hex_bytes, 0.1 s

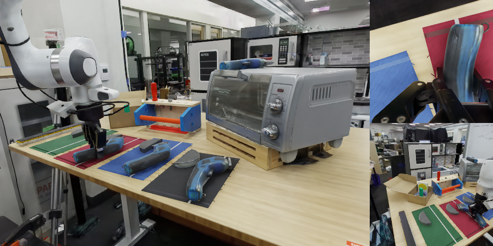R -296 284 694, -1 100 -1, -67 1 75, 34. Camera 305, -1 28 96, 100 5 0

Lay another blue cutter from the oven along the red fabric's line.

800800800800800800FEF
